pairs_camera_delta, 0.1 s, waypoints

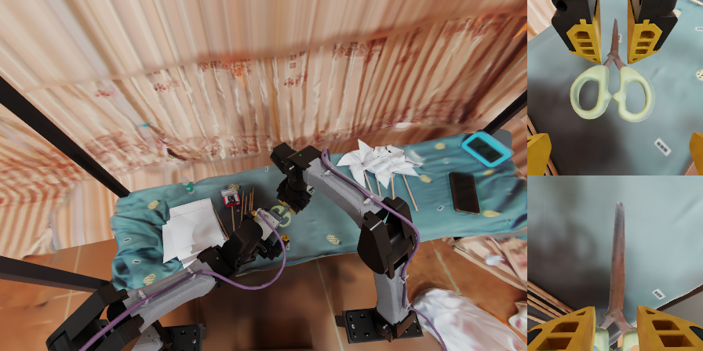R 85 98 792, -7 57 82, 76 57 -32, 24. L 24 156 741, 55 -25 80, 75 57 -34, 90. Camera 835, -1 -50 -87

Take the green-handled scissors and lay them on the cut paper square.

R: position x=+0 y=+0 z=+1 rotation rx=-0.3 ry=+0.3 rz=+0.0 grip=-24 | L: position x=+3 y=-4 z=-4 rotation rx=+1.3 ry=+1.2 rz=-0.4 grip=+1
